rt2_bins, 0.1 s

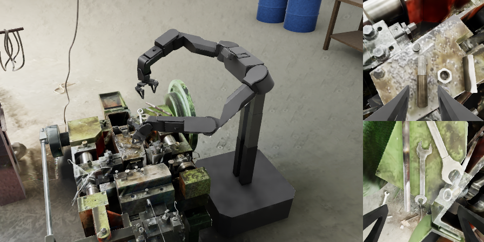R 504 -285 124, -8 15 -99, 86 52 0, 100. L 668 45 30, 51 -31 -80, -52 -85 0, 41. Camera 871 1506 1155, -26 -78 -56, -95 32 0

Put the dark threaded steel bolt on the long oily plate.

0 128 128 128 128 128 128 0 122 131 140 126 126 128 51
